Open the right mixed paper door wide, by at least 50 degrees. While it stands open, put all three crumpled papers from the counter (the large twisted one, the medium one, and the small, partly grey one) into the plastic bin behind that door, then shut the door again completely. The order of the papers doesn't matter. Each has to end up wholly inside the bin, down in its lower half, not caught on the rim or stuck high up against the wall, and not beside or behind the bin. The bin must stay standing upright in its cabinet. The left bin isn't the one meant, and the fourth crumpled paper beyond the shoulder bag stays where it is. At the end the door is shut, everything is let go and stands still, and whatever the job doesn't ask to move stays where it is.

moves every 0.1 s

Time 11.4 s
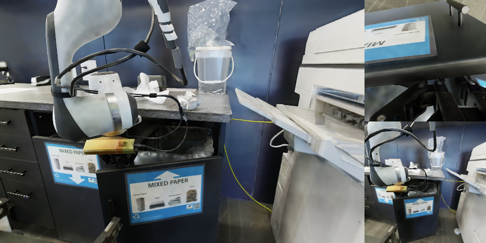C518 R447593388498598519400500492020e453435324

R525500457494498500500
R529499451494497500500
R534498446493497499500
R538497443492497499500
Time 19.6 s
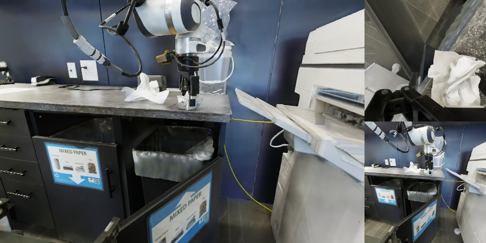C518 R505538410500600497469503595081e463420312

R501507508503500500460
R502500507503501500460
R502499507504501500460
R501500505503501500460
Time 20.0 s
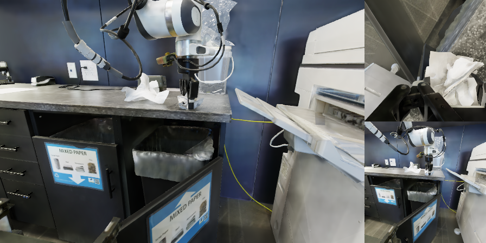C518 R505538411500600498468502595052e464421312

R501500504503500500460
R501501503502500500460
R501501502502500500460
R500501500501500500460
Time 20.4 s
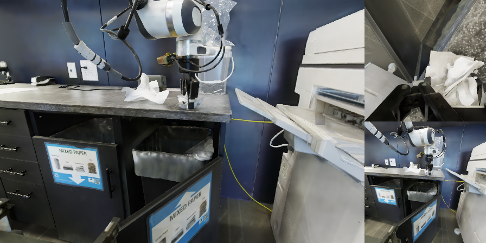C518 R505538412500600500469500595051e464421312

hold
R499501498
R499501498
R499501497
R500488497
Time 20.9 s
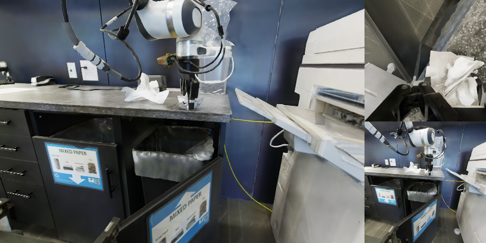C518 R505538412500600500469500595051e465421312

R500476497
R500465497
R499456496
R498464494
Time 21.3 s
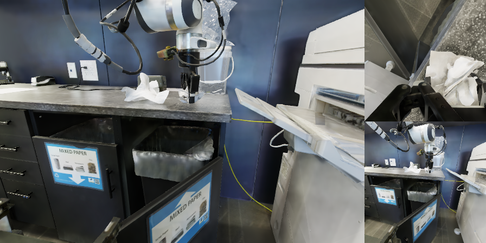C518 R506532413500600502469498595051e464419310

R498475493
R498486493
R498493493497500500490
R499495495
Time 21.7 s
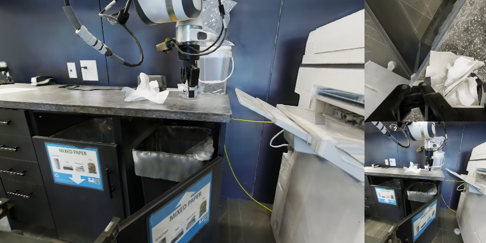C518 R505528412500600501469499595051e463417308

R500496497
R501497499
R501498500
hold
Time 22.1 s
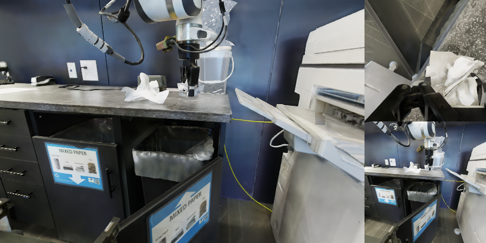C518 R505527411500600500468500595051e463416308

hold
hold
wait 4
R493501491502506505490
R485502482505511510490
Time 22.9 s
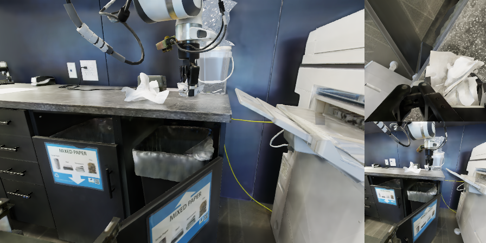C518 R505527411499600500470499595051e463416307

R469509465511521521490
R458514451516529528490
R453525446521532532490
R453534446522532531490
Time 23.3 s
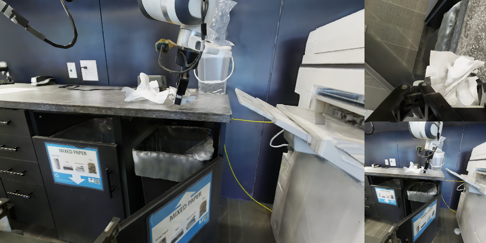C518 R493532403471594518500481598051e465410300

R458543456522531527490
R464549466521530523490
R472551480520527519490
R484539487514520511490
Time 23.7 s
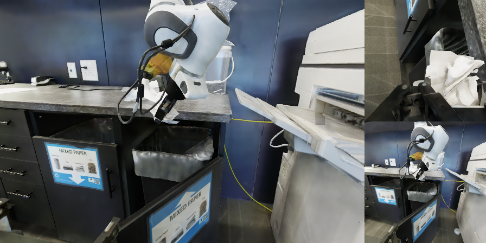C518 R480545395456576548535466587051e470410296

R489543496514520510490
R489545509517522511490
R493539509513518508490
R492547513515520509490
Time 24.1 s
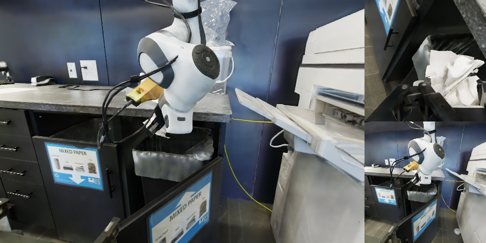C518 R475553397458563565553458574051e478415298

R491546533522525511490
R489549551529530512490
R491547564531532511490
R494544573531533510490
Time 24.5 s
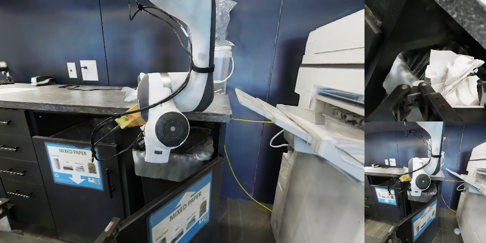C518 R470562413474531591576449539051e488434307

R498532579531531509490
R500522582530529508490
R503515579529527507490
R506511576529525506490
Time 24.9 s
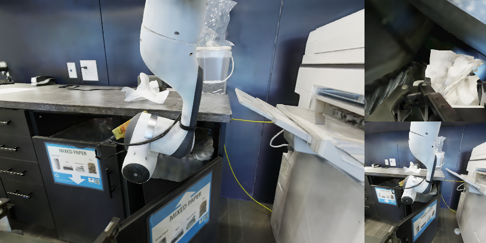C518 R468563436499494600586450498051e491461316

R508512562525521505490
R510515548520518505490
R510518529511513504490
R510518516504509503490
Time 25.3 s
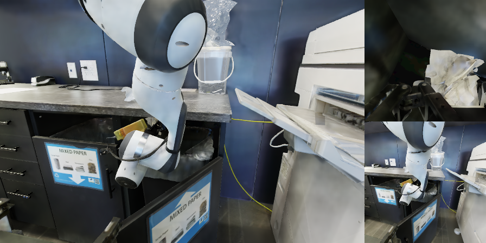C518 R469562450512472595587456476051e485481321

R509516507500506502538
R508513504498505501538
R504511502498504501538
R501511501497503502530
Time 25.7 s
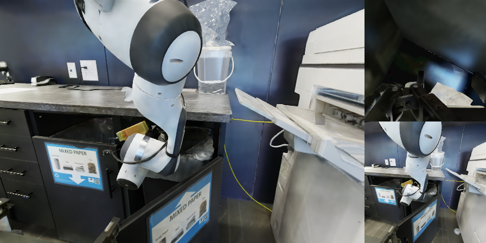C518 R471563451515471594586457473071e484485322

R500511500497503502522
R499509500497502501513
R500506500
R501503501
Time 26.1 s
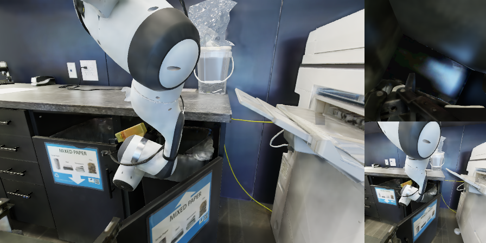C518 R470566451518472594586457471089e484487322

R501501501
hold
hold
hold
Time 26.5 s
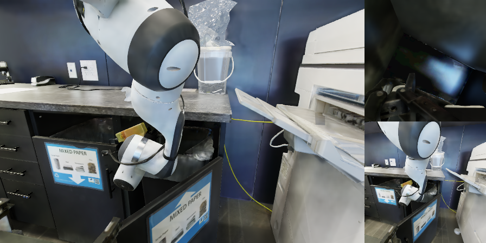C518 R471566451518473595586457472089e484487322

hold
hold
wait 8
R494501490495497500500
R489502481490495499500
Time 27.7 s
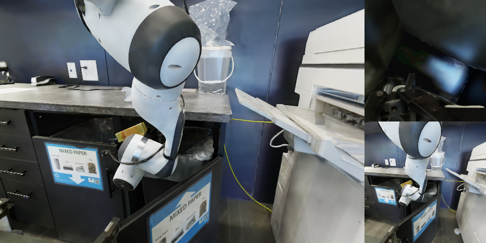C518 R470567450517475595586456474089e485484321

R481505460482490497500
R475505442477485496500
R472502425476480492500
R471498412477476489500e523416474
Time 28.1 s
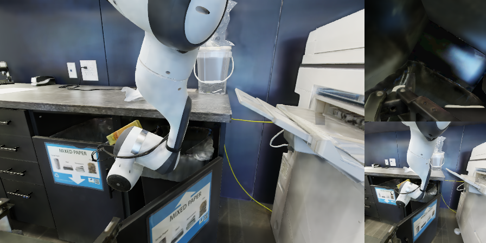C518 R462571437503496600586449496089e492471317

R475487407482471484500e514412473
R478477407487468481500
R484457419493462475483
R488441431497457470483
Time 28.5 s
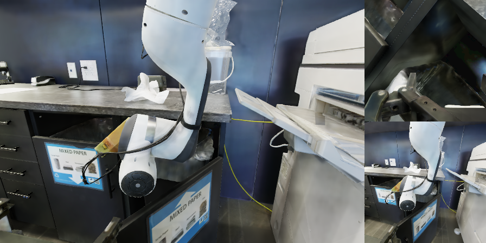C518 R456567410471511595569434529082e495448308

R494422458500452465486
R499410479500450463495
R503403505499451461500
R504403522497453459500
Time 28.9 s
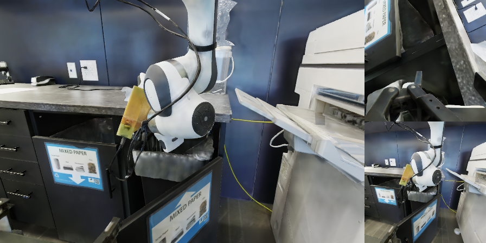C518 R458547402438524575526417549072e487424300

R503410538496458459500
R503419548495462459500
R503434553495467462500
R505448555494471464500
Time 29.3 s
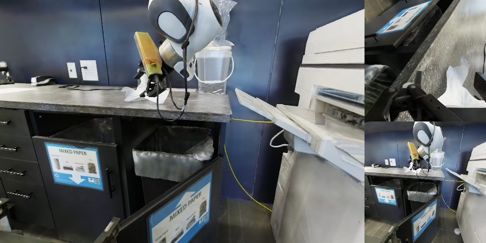C518 R459517413432560541461422548072e468409296

R505462558494475464500
R505471562493478464500
R501479568493480462500
R497485572492481461500
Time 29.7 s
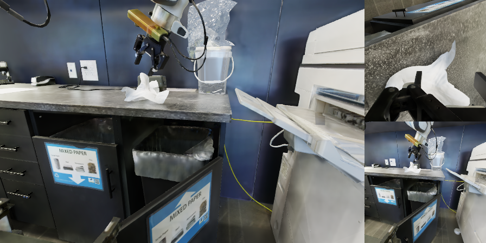C518 R461505428455586525423448537072e460411302

R492491575491483459500
R490496576492485457500
R491501568493489463500
R492504558495492468500
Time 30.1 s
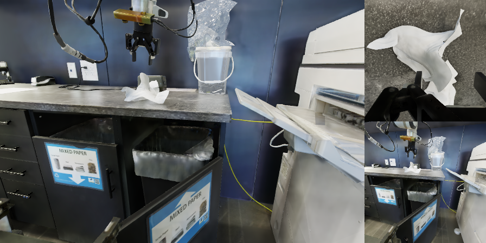C518 R457500446489598517404485524072e451421315

R498507539496496479500
R504508524496499488500
R506507513496500494500
R507505507496501496500
